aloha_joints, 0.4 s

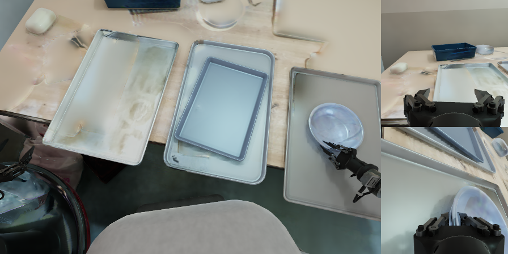R joints 47 -37 -97 88 9 32 -31, 341 -600 28, 79 23 -57, 61 -42 67, 20. L joints 89 -53 -85 -112 -32 31 54, 415 452 219, 90 -36 -26, -38 -92 -3, 89. Camera 101 -40 926, 39 -5 -92, -13 -99 0
[1.553, -0.917, -1.478, -1.954, -0.564, 0.536, 0.943, 1.00, 0.815, -0.639, -1.698, 1.536, 0.163, 0.555, -0.533, 0.22]

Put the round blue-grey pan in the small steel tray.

[1.553, -0.917, -1.478, -1.954, -0.564, 0.536, 0.943, 1.00, 0.818, -0.639, -1.700, 1.537, 0.161, 0.556, -0.525, 0.00]
